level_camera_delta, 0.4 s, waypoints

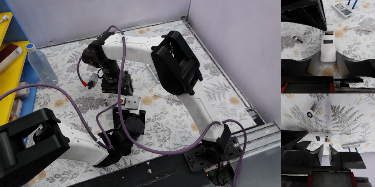R -47 640 451, 14 99 0, 5 0 100, 20. L -37 680 367, 12 37 92, 99 -1 -12, 55. Camera 702, 0 82 57, 100 0 0

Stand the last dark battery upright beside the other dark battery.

R508515499498508492499 L500500500500500500485
